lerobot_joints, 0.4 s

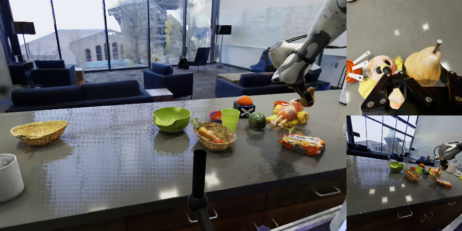R joints -8 8 -14 -123 -52 129 -53, 498 -337 150, -9 -65 -75, -92 35 -19, 63. Camera -257 660 475, 87 -34 -35, -36 -93 0
{"j1.pos": -8.5, "j2.pos": 7.8, "j3.pos": -13.9, "j4.pos": -122.8, "j5.pos": -51.5, "j6.pos": 129.1, "j7.pos": -52.6, "grip.pos": 71}

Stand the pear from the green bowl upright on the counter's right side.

{"j1.pos": -15.9, "j2.pos": -0.8, "j3.pos": -14.9, "j4.pos": -135.9, "j5.pos": -61.0, "j6.pos": 134.6, "j7.pos": -52.5, "grip.pos": 26}
